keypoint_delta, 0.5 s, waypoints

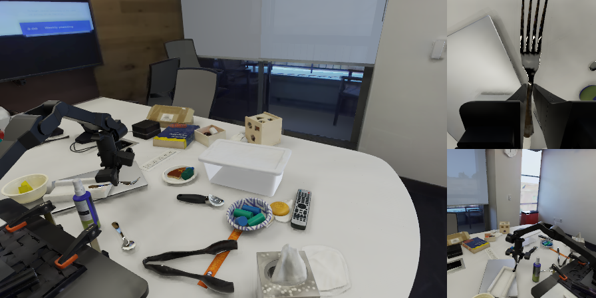R -420 543 845, 1 100 0, 11 0 -99, 6. Camera 620, -2 44 90, 100 4 0

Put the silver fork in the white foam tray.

R341494507497500495495501507
